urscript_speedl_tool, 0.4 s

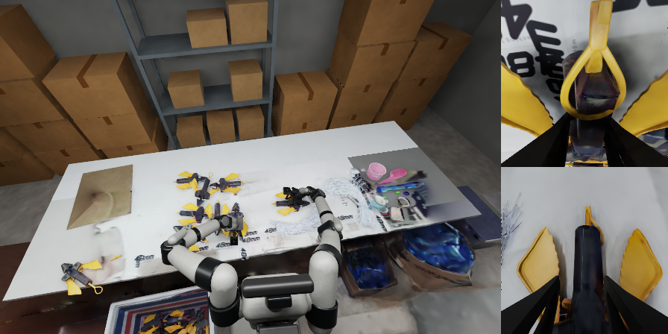R 202 1180 685, -59 80 -1, -2 0 100, 43. L -118 1195 538, 0 94 33, -100 1 -3, 32. Camera 1234, -2 77 64, 100 2 0

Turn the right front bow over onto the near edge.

speedl(in_tool([0.113, -0.051, -0.057, -0.25, 0.35, -0.33]), a=5) # right
rq_move(134) # right
speedl(in_tool([-0.046, -0.019, -0.081, 0.47, 0.13, -0.48]), a=5) # left
rq_move(213) # left
